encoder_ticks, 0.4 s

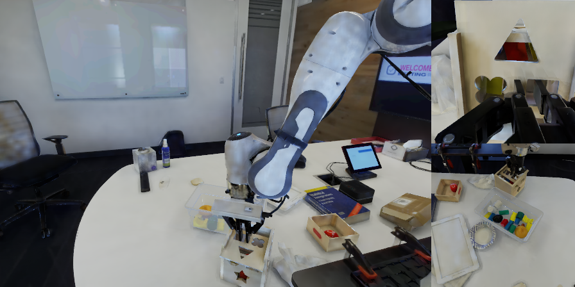R joints 36 31 7 -129 -14 153 94, 359 345 141, -6 -10 -99, 64 76 -12, 18. Camera -149 614 669, 89 -29 -34, -30 -95 2
2455,2404,2127,578,1889,3793,3113,18

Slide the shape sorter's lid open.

2514,2402,2139,552,1900,3820,3178,18
